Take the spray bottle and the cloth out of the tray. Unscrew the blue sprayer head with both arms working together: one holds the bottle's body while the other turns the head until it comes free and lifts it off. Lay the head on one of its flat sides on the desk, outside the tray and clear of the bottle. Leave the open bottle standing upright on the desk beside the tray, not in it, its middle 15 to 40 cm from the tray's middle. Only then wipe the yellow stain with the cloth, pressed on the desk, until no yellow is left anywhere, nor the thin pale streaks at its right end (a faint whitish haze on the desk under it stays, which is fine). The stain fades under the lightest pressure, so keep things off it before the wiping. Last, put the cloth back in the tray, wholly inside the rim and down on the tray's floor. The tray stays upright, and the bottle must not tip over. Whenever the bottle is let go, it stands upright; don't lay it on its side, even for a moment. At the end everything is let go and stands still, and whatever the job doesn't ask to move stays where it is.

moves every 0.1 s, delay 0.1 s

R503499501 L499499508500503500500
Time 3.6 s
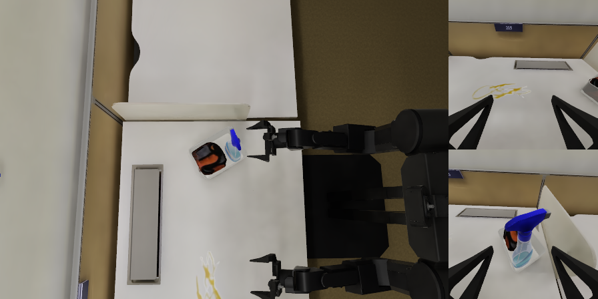C580 R523779307406535499498496600099e639792321 L524780191406535499498499600099e641793182

R506498501500500499500 L499498516500506500500
R510497502500500498500 L498497526500509500500
R514493502 L497495533500512501500
R516491503499500499492 L495492537500514501500
R517491504499500498492 L494492537500514501500
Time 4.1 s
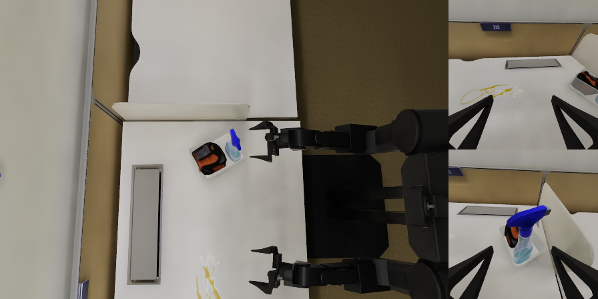C580 R527779307408539498497498600093e642792321 L524779205407535515516498599099e638792182

R514490506 L495493530500511501500
R515491506500501500495 L496496531499511500494
R516493506500501498495 L495497536499513500494
R516491506 L494495537500514501500
R516489506500501500495 L495496536500514501500
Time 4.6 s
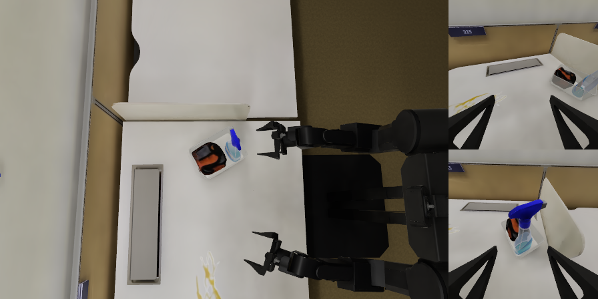C580 R534777308409542498497498600084e646791322 L522776222413534535537499593093e631792181

R517491506500501499495 L496497536499514500500
R516491505500500499500 L495497535499513500500
R516491506500500499494 L494495536500513500494
R516490507500501499494 L495496538500514500494
R516491506 L496497537500513500500
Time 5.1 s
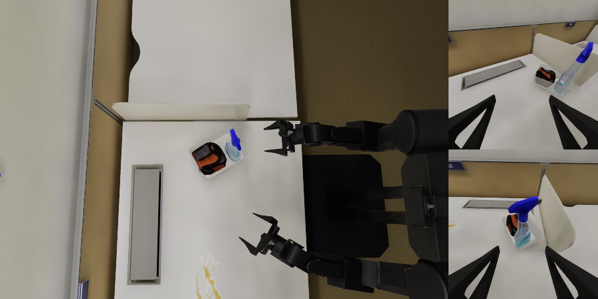C580 R540775309411546498497499600074e650791323 L520775237422534552555500583087e622791181

R516490504500500499500 L496497537500513500500
R516492505 L496496540500514500500
R514490506500501500500 L495495540501513500500
R513492505500501499493 L496494541501513499495
R512492503500500500493 L497496542500514499495
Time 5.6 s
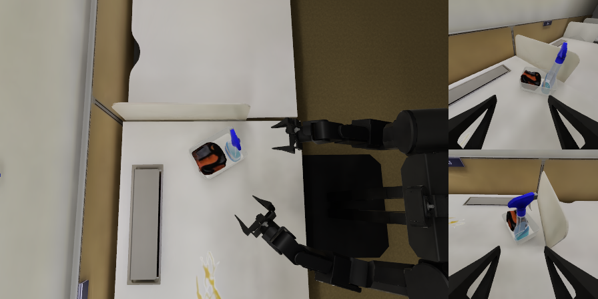C580 R546773310413549498497500600069e654790325 L519773256437535569574500567084e609787184

R510492504 L496495541500514500500
R510494505500501500500 L496495540501514500500
R509495504 L496496540501514499500
R508494502500500500500 L497497540500513499500
R506496502 L496496540500513500500
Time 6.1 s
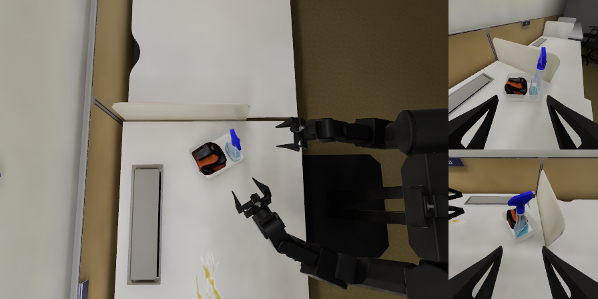C580 R549772311414551498497500600067e656789325 L517772272453535581586501551082e597783188

R503495503 L498496539501513499500
R502496503 L497497535500511499500
R502496502 L498497530500510499494e473482507
R502496502 L499497525500508499494e476483503
R502496502 L498500518498506501500
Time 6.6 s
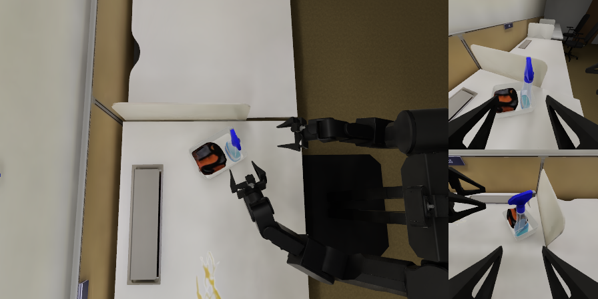C580 R550772311414550498497500600067e657789326 L516770287469535588594500533076e585776193

R502497502 L499500514500505500500
L501501511500504499500
L501497512500504499500
L502495513500504500500
L501495514501504500500e487488501
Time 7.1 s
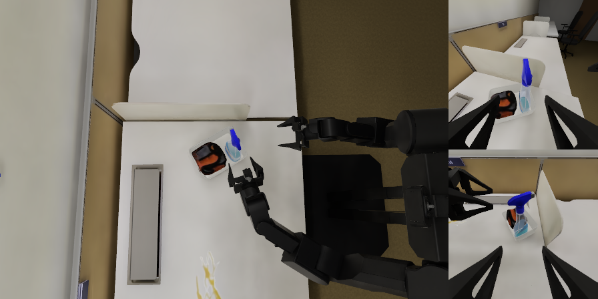C580 R550771312414550498498500600067e657789326 L515770291474535590596499528076e579772194

Re500501495 L502496514501504500500e487488500
Re500502494 L500500510498504501500
L498500505
R500501497 L500501503
R500501497 L501499502
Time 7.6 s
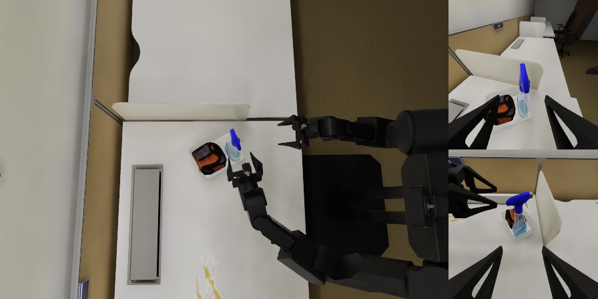C580 R550771313413550499498499600067e657789326 L515770294476535591597500525076e576769195

R500501497 L501499502
L501499502
L501499502
L501498502
L500498501
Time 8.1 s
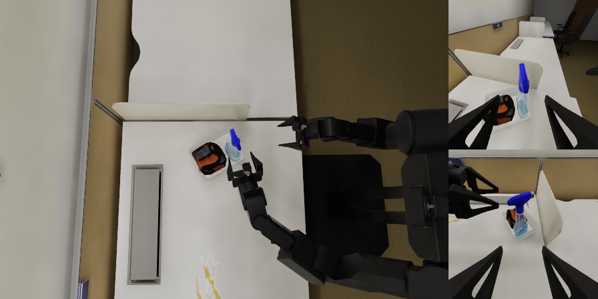C580 R550771312413550498498500600067e657789325 L515770294477535591597500525076e576769195

hold
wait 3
L499502506
L498503511
L497506520500500500490
L496506526500500500490
